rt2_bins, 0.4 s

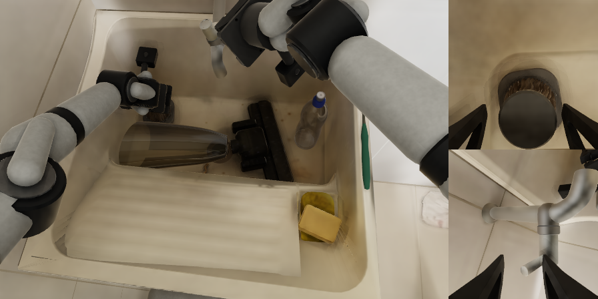R 570 -38 402, 62 53 -58, -76 59 -28, 36. L 605 181 88, 46 9 -88, 1 -100 -10, 69. Camera 165 -105 811, 40 11 -91, 13 -99 -6

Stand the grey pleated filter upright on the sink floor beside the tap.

0 128 128 128 128 128 128 151 128 129 120 128 124 129 62
